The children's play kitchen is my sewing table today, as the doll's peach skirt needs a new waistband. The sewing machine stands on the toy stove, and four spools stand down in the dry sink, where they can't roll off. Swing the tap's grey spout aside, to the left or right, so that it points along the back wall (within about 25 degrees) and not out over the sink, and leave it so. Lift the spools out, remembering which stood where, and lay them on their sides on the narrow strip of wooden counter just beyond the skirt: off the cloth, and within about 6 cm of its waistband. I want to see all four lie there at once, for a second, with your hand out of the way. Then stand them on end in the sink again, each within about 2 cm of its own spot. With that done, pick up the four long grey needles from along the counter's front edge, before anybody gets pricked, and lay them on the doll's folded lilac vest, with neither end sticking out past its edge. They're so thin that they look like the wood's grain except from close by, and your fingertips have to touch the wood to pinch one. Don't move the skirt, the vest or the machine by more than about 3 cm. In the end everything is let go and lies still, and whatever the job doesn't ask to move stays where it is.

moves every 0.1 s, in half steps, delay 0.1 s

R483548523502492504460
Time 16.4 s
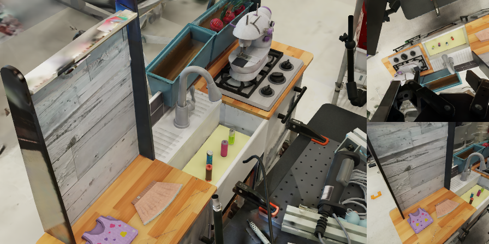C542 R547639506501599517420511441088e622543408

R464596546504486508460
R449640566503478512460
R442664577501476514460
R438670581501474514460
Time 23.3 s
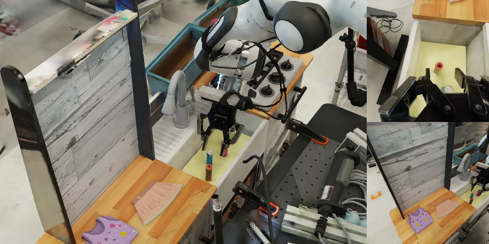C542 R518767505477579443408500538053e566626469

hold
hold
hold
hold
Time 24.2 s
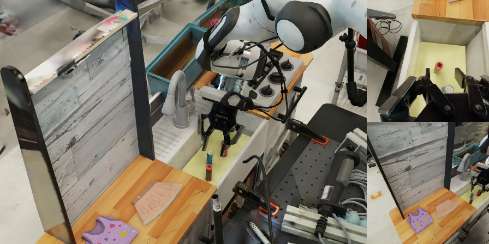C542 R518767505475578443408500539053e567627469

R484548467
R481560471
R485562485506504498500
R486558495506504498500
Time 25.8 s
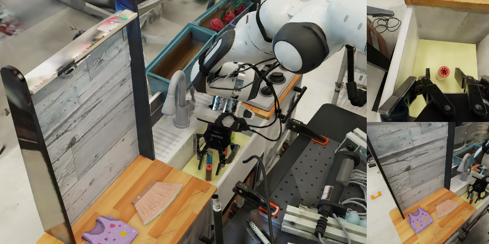C542 R516781499477579443408501539053e567637468

hold
hold
hold
hold
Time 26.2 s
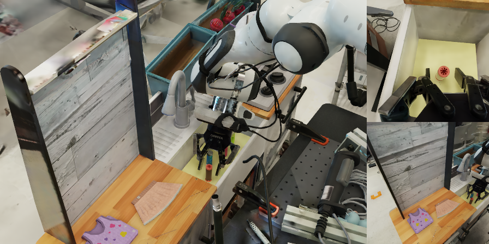C542 R515781499476579443408501540053e567638468

hold
hold
R500498500500500500460
R500498500500500500460
R500498500500500500460
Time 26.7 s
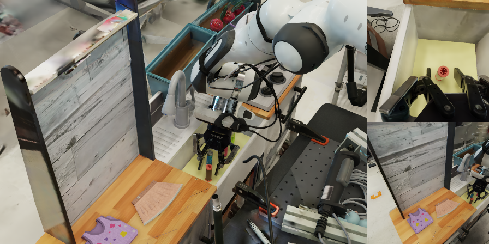C542 R515781499476579444408500540045e567638468

R500498500500500500460
R500500500500500500469
R500500500500500500479
R500500500500500500480
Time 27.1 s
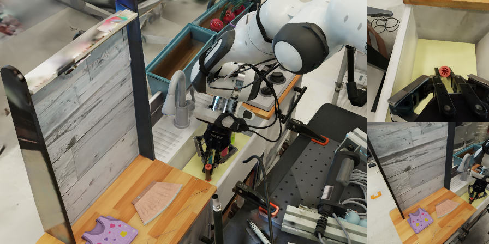C542 R515781499476579444408500540020e567637468

R500500500500500500480
R500500500500500500480
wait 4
R500472500
R500444500
R502406498
R506374494
R505350476504488508490
R504336456507476516490
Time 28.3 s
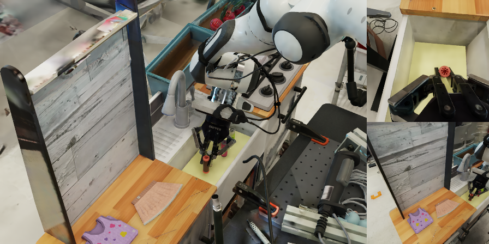C542 R513772502474579445409498541020e566630468

R498350428516458533490
R495370408524444543490
R493396396527436551490
R495414392531434554490
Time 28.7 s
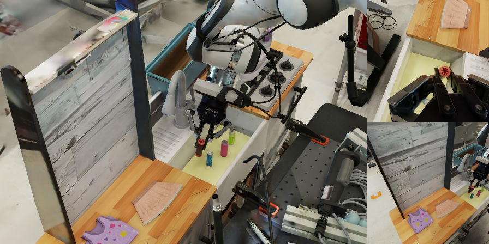C542 R508754498470579446405480523020e566611466

R493424396533434556490
R493428400533432558490
R489430405535432558490
R484432413539434558490
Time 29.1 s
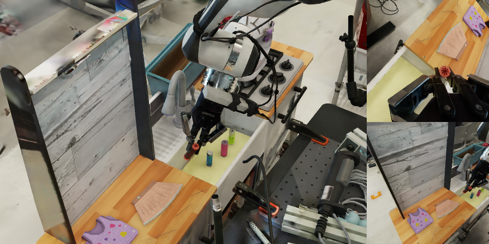C542 R503745485465578448413452487020e567598463

R476440419543436558490
R472448420547438556490
R464460424553440555490
R458470426557442553490
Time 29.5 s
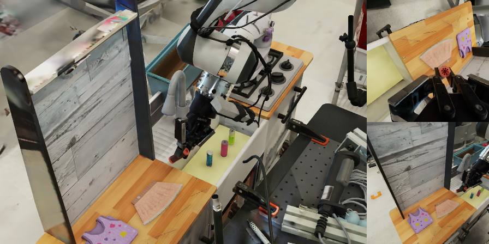C542 R495739475457577453439436453020e569591461

R449482431562446551490
R445490435566448549490
R445502447564454545490
R460510460550464535490
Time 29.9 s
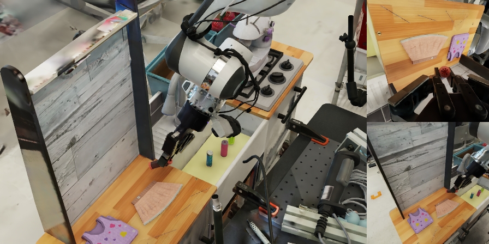C542 R483736466446576464471443423020e569590461

R461520470547470530490
R465522484541476526490
R453526486545476528490
R453524488541478524490
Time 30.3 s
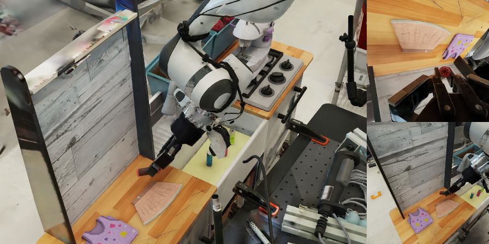C542 R477738460438573473489458410020e568593462

R435530479553474531490
R415540470560470535490
R398550461568466541490e366532329
R406564465557470531490e365544319
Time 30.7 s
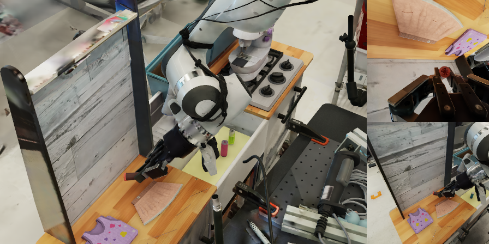C542 R468741458428567483502477403020e563599458

R416566468545476520490e384556334
R431552475531480512490
R453548486520486507490
R476544509512492505490e469552448
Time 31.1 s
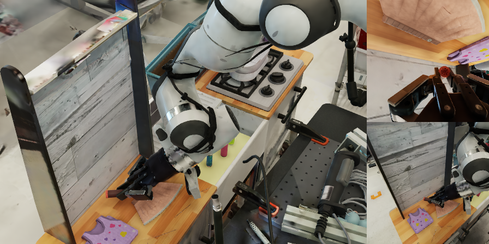C542 R457750451423563487512495401020e547605438

R489544523510496504490e474548455
R493542520508498502490
R490540501504496500490
R488526493e482532457
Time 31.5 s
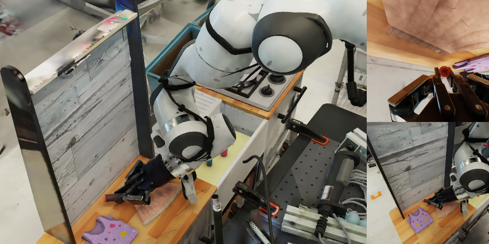C542 R456756454422562489513499401020e544611433

R490514496e486520461
R492506498
R494502496
R496500498
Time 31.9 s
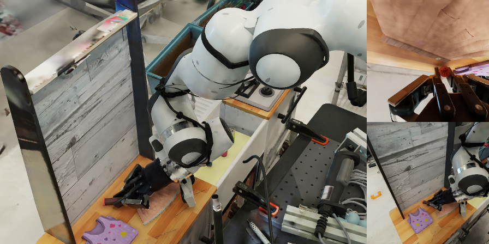C542 R455759454422562488514498401020e543615430

hold
hold
hold
hold
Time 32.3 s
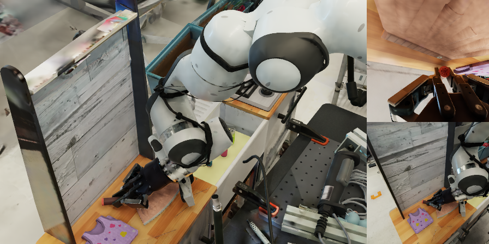C542 R454759454422562488515499401020e542615429

hold
hold
hold
hold
R500498500500500500518
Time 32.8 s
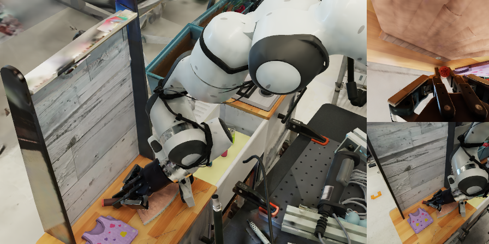C542 R454759453422562488515500401020e542615428

R500498500500500500518
R500498500500500500518
R500498500500500500511
hold
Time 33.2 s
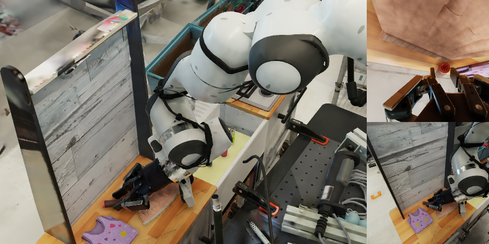C542 R454759453422562488515500401037e542615428

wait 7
R516480503
R530462503
R548430506e507420470
R562400507e514390459
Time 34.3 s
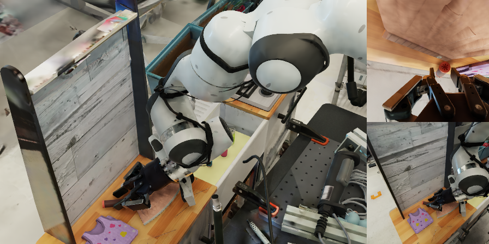C542 R455758454422562488515500401038e542613428

R585386512483508487500
R606384511463516472500
R618402512444522459500
R627422522436526451500
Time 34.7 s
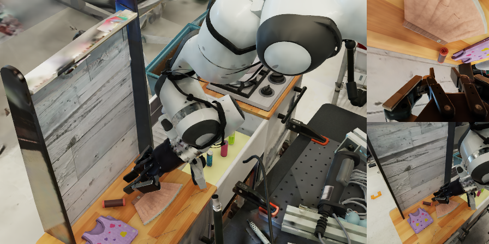C542 R464746458426565485510489401038e545601426

R627442528432530449500
R625454530431532446500
R617468532431536446500
R609472531430538448500
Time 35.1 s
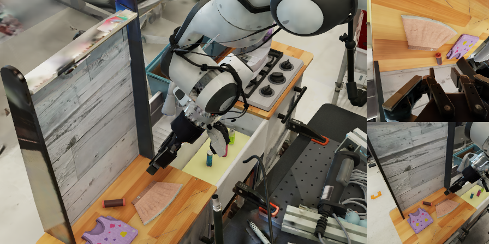C542 R480738464440575472488457411038e551590432

R600482537432544453500
R594488543434548453500
R586498550436554453500
R579506558440556453500
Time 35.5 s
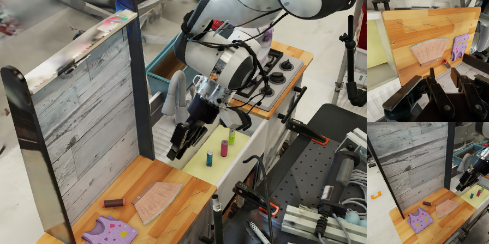C542 R493735472450576459455437437038e555588440

R569520568444558453500
R562530573446560453500e515546563
R556542579450562453500e513554565
R552548583452564454500
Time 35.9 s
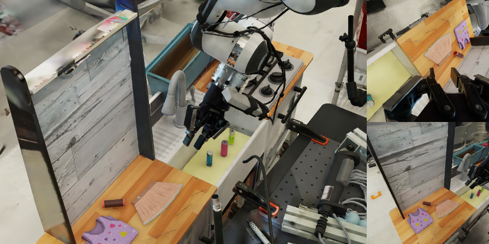C542 R504736483452575454426437475038e558590447

R548550586454566456500
R544552586456566454500
R542554588458568454500
R542554588458568454500
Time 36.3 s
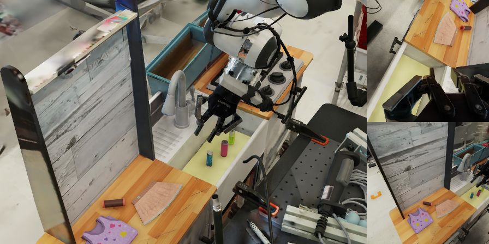C542 R511742497451575456413454518038e560598455

R542560588458568454500
R544564590456568454500
R540582580462558458500
R537598570466550464500
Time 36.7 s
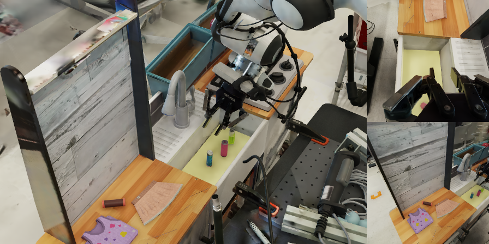C542 R517748510452578460420480557038e561607460

R526612547473534473500e528616547
R517618529481520481500
R507590514487508489500
R502558508492504494500
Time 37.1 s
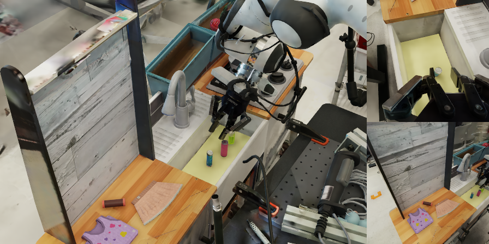C542 R521762517454579460431497573038e563619465

R498530506
R496512506
R498504506
R502506504
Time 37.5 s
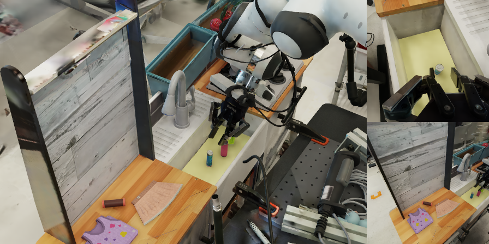C542 R520766518454579459432499574038e564625467

R504506502
R506508500
R504506500
R502504500
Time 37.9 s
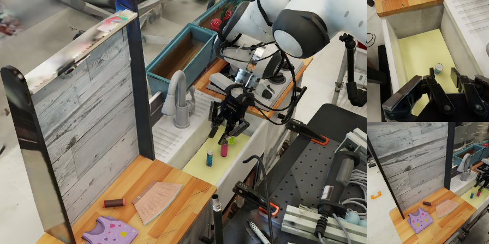C542 R521767518455579458432500573038e565626468

hold
hold
hold
hold
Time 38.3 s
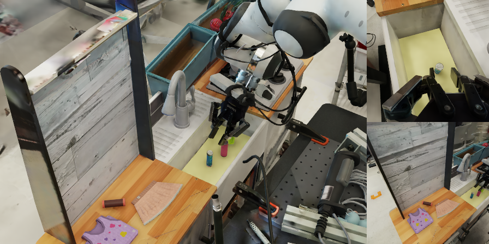C542 R521767518455578458432500573038e565626468

hold
R490520492500502500515
R479538483500504500515
R473552479500504500512
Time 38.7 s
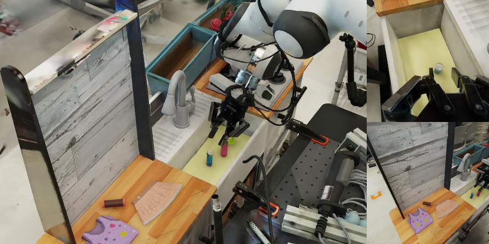C542 R520768518455579458432501574045e565627468

R471560481
R479558489
R482552497
R486546501502506502500
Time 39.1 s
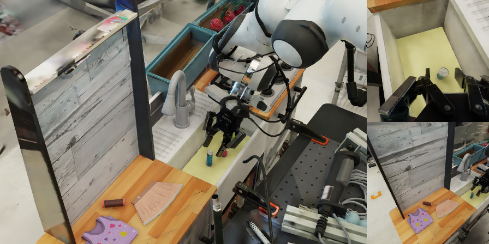C542 R518775514456579457432502574053e565632467

R486542505502506504500
R488530507502506504500
R488518507502504504500
R490508509502506504500e512510507
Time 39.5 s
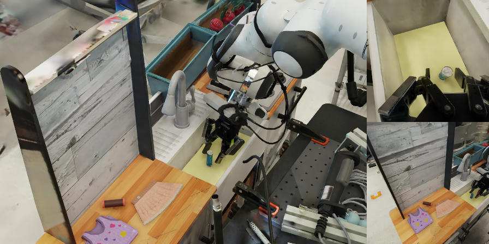C542 R517781513457580458432502574053e565637467

R490502509502506506500e510504508
R492500508500504506500
R496498506
R498498506
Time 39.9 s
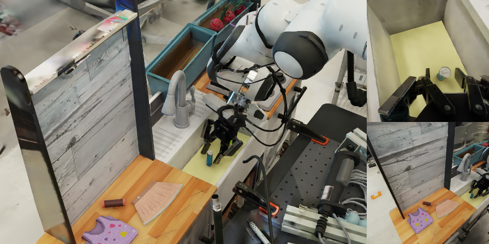C542 R516782514455579459434501575053e566638467

hold
hold
R498502494
R500502496
